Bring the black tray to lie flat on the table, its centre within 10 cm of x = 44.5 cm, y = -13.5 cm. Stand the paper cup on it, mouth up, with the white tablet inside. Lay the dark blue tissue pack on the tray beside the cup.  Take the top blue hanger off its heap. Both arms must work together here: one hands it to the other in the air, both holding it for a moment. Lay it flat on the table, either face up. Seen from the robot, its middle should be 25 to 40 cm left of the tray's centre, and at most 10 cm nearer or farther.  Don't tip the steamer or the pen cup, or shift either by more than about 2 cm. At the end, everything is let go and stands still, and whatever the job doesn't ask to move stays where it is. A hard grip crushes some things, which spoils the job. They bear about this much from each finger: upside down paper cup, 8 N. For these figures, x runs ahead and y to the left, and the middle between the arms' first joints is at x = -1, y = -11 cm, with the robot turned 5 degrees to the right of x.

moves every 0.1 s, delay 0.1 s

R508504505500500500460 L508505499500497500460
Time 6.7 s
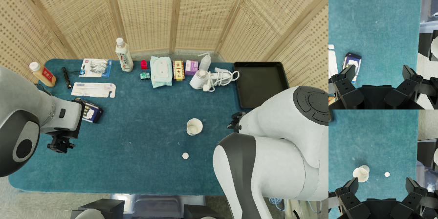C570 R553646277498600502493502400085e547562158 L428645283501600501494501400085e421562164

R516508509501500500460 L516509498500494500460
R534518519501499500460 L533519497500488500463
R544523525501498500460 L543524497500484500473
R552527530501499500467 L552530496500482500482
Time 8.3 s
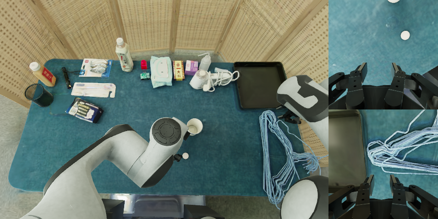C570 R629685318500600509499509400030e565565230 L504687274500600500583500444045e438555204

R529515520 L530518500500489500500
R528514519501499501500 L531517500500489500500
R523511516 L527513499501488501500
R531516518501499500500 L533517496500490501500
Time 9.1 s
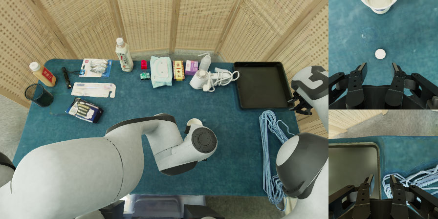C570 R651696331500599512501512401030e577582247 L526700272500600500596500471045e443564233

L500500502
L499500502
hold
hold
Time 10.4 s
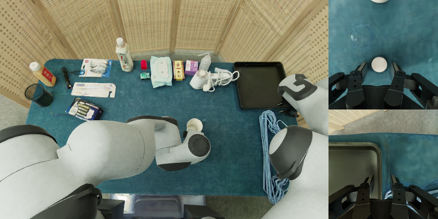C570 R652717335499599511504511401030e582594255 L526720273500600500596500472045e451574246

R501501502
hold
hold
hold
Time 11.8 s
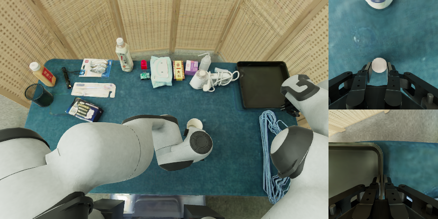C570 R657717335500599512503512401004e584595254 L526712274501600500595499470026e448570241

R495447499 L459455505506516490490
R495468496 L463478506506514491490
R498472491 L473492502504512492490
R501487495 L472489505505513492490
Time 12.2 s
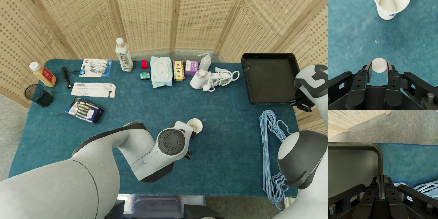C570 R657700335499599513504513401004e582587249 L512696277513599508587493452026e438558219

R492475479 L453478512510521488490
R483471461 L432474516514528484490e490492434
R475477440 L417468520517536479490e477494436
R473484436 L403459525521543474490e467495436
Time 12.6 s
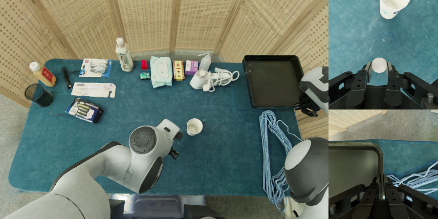C570 R653691324499599512504512401004e578578242 L502693280522597510577489437026e438555207

R465494438 L392451526524550469490e461496438
R459496444 L386443527528556463490e458497449
R446493457 L386439527530558459490e457497465
R440494465 L387435527532559455490e457497483
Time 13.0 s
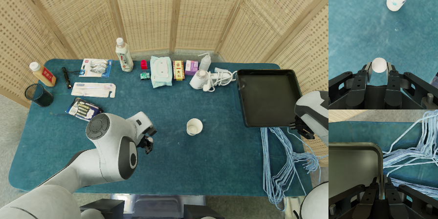C570 R637688301499599512504512401004e568563224 L480688286532594506557486419026e434554200

R435497477 L402438523531553457490e462498493
R433499485 L415442520530546460490e467499500
R432499491 L435451515527534467490e474499500
R431499491 L454463509522523476490e482500499
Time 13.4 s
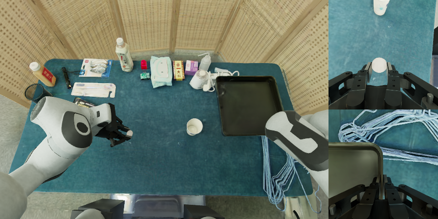C570 R610687292499599512504512401004e559556207 L460679291557582500520486403026e427554198

R432499490 L474477504514512485490e490500498
R432498490 L494492500504503495490
R432499490 L509503500
R432499490 L504501502
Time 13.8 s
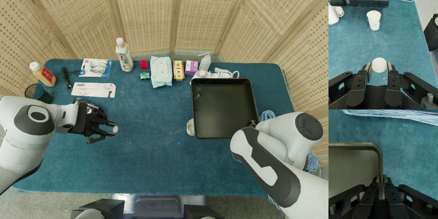C570 R581687288499599512504512401004e552554195 L451671293571571502503499400026e423554198

R432499490 L498499501
R432499491
R431499492
R431499491
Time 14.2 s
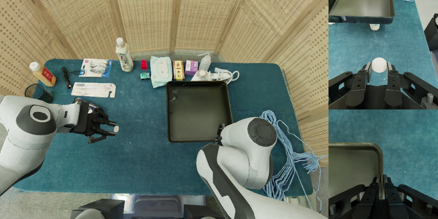C570 R553687285500599512504512401004e546554186 L451671293571571502503500400026e423554199

R431499491
R432499491
R432503491
R432507492
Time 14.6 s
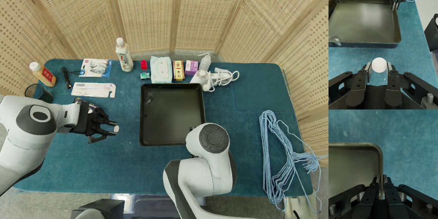C570 R524687281500599512504512401004e543554185 L451671293571571502503500400026e423554198

R446523495
R461535497
R483548500
R492550502
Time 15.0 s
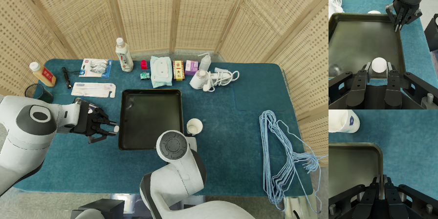C570 R504698278500599512504512401004e539555198 L451671293571571502503500400026e423554198

R498542504
R499537503e510518561
R498530502e504516546
R499525500e499514535
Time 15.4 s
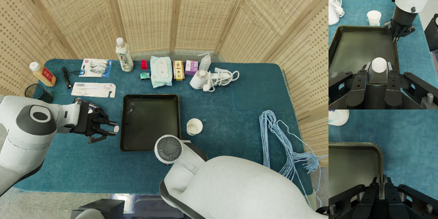C570 R503713278500599512504512401004e541559220 L451671293571571502503500400026e423554198

R500511502
R499498503
R500498500
R500499498
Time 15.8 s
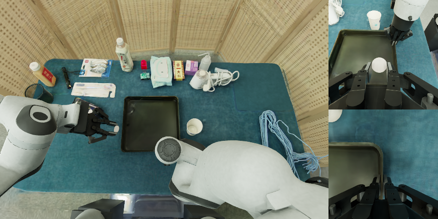C570 R503717278499599512504512401004e541562228 L451671293571571502503500400026e423554198

R500499500
hold
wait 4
R500500500500500500524
R500499500500500500524
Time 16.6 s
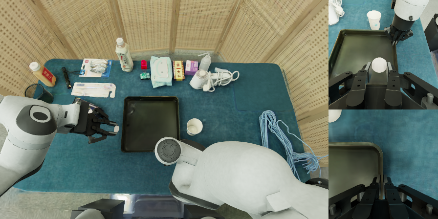C570 R503717278500599512504512401006e541562228 L451671293571571502503500400026e423554198

R500500500500500500521
R500501499499500500513
R499484497
R499466496
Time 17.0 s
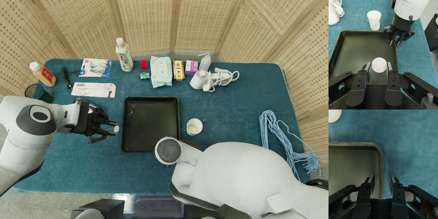C570 R502716278499599512503512401028e541561225 L451671293571571502503500400026e423554198

R493451500504489503500
R483448503507480506500e485484423
R470447511509469512500e494490439
R464440517513461515500e505492447
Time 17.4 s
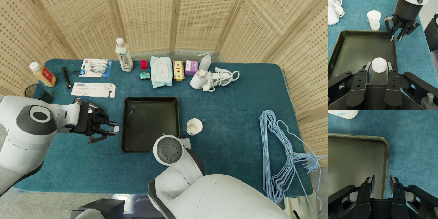C570 R499704279495599515513516402028e539556209 L451671293571571502503500400026e423554198

R457434519515454518500e515494454
R449430520517448520500e522495462
R443425522518443523500e526496470
R438420523520439525500e528497478
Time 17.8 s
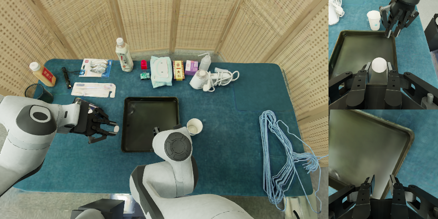C570 R492691285481596520541526413028e539554199 L451671293571571502503500400026e423554198

R433418523521436527500e526498486
R430417523522434529500e523498494
R431425520523433530500e516499506
R434433518524434530500e508501516
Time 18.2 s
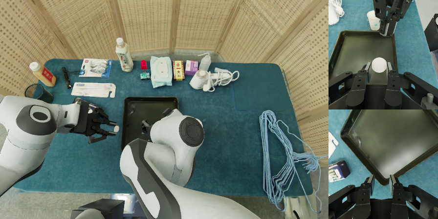C570 R481677289458589516569543441028e544554196 L451671293571571502503500400026e423554198

R443448514522441527500e501501522
R452462511520450524500e495502526
R468476508514467517500e494502521
R484488506507484510500e496501512
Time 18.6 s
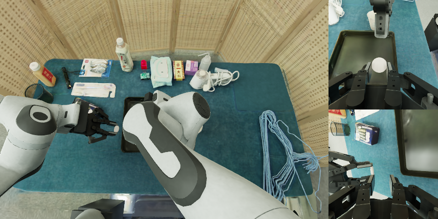C570 R466663292433574500574567494028e545554200 L451671293571571502503500400026e423554198

R497498502501497503500
R501502498
hold
hold
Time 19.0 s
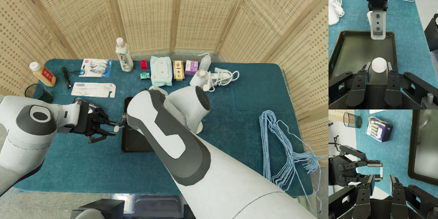C570 R463662293429571497570571502028e543555203 L451671293571571502503500400026e423554198

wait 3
R491507499
R483514498
R480518499
R484516502
R491508503
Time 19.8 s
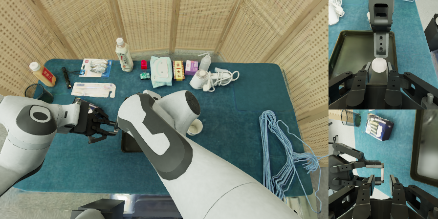C570 R457667292429571497571571502028e540555206 L451671293571571502503500400026e423554198

R494506501
R496503500
R498502501
R499501502500500500472
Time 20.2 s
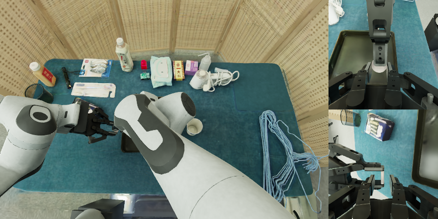C570 R455669292429571497571571502028e538556208 L451671293571571502503500400026e423554198

R499501502500500500472
R499501502500500500475
R500501501500500500485
R499500500500499500493
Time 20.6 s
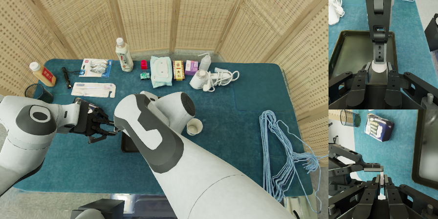C570 R455669293429571498571571502006e538556209 L451671293571571502503500400026e423554198

R500500500500500500494
R500500500500500500494
R500500500500500500494 L501500500500500500524
L500500500500500500524
L500500500500500500524
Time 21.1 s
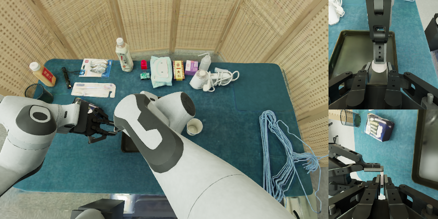C570 R455669293429571497571571502006e538556209 L451671293571571502503500400030e423554198

L499500501500500500516
R516493501501497498494 L499500501500500500508
R531486503503494496494
R556494506506485490494 L484489501500500501535
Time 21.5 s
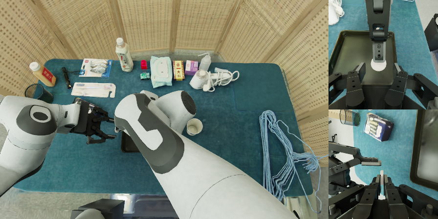C570 R458668293431572497572569506006e539556208 L451671293571571502503500400050e423554198

R567510507510476485494 L470477502500501502535
R571523510511473481494 L452488517501506513532
R568520512511473482494 L447510532502510522523
R568517511511473482494 L449529544502512527514
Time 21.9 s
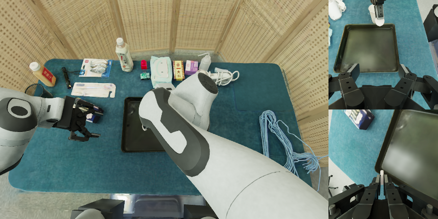C570 R485672297451586488577549541006e544555207 L437667298562579501498503400075e422554198

R570517510511473483494 L449530543503512526506
R570519511512473483494 L444524540503512527500
R569519511512473482494 L445523539503511527500
R562517510511476484494 L451532539503510525500
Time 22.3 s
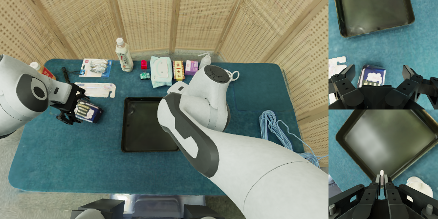C570 R514680301479597490562521576006e546555209 L415678315527596498479504402085e420556217

R556515509510479486494 L455540536503510523500
R539510507508485490494 L472541521501506515500
R525507504505491493494 L486537511501502507500
R508502501502496498494 L497519502
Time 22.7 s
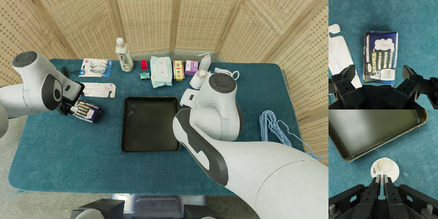C570 R535685304499600499541502591006e548555209 L400694327501600499468500405085e417561234

R503500500 L498505501
L500496500
L500497500
hold
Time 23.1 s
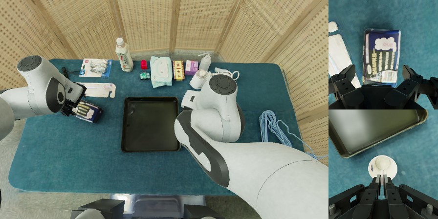C570 R536685305500600500539500592006e548555209 L400697328500600500467501406085e417563237

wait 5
R499513501 L501515499
R497526502 L502529498
R498535502 L502536499
R499532502 L501529501
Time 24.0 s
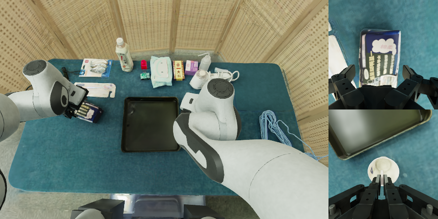C570 R535692304500600500539500592006e546556213 L400704327500600500467500406085e416565240

R500526502 L500522502
R500526501 L500523502
R499525501 L501524502
R499522501 L501521502
